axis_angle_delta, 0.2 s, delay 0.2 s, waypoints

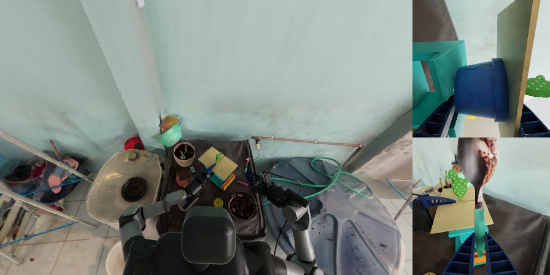R 412 -247 240, 75 61 -24, 63 -78 0, 13. L 494 -72 157, 75 -66 1, -2 -1 100, 68. Camera -51 -15 1063, 67 0 -75, 2 -100 1

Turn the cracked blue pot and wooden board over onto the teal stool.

right position: 0.0 0.0 0.0; rotation: 0.97 -0.22 -0.14 0.2; gripper: 0.0
left position: -0.1 -0.1 1.6; rotation: -0.72 0.28 0.63 0.1; gripper: 2.6
